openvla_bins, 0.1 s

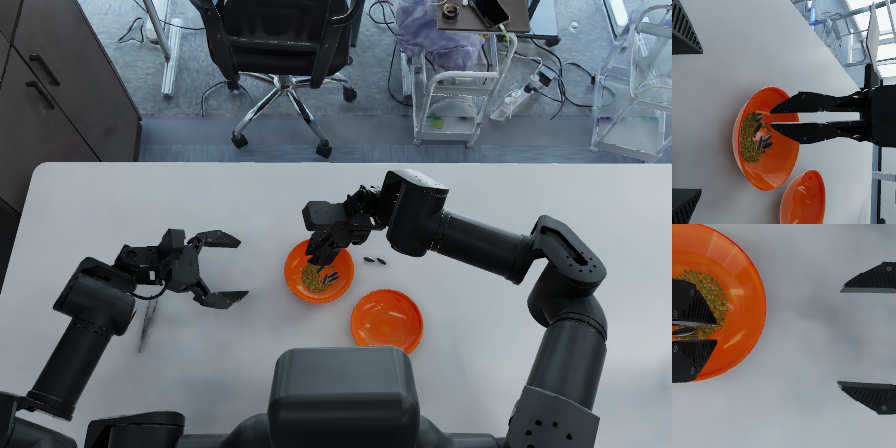R -47 68 1167, -49 47 73, -26 -88 40, 13. L -183 95 1149, 84 4 53, 21 89 -40, 108. Camera 1150, 0 -41 -91

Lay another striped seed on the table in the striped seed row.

129 130 133 128 128 128 33 128 128 128 128 128 128 255
